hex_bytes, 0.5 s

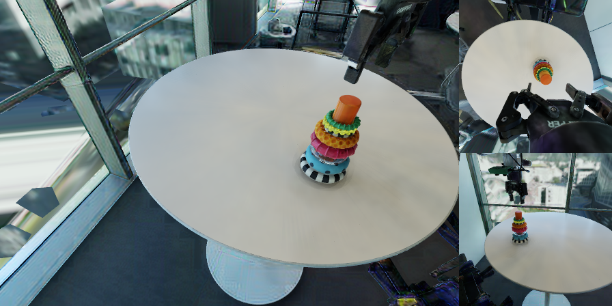R 233 201 384, 0 100 1, -80 1 -60, 88. Camera 449, 1 72 70, 100 -1 0

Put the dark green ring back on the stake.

80480980F800800800000
